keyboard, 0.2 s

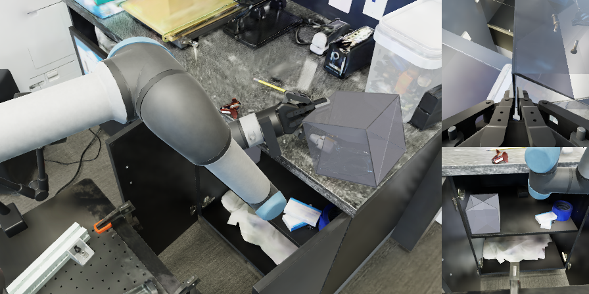R 238 654 736, 94 -27 21, 33 89 -31, 3. Camera 1179, 0 74 68, 100 0 0

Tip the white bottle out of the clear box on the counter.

> d1 r5 s1 x3
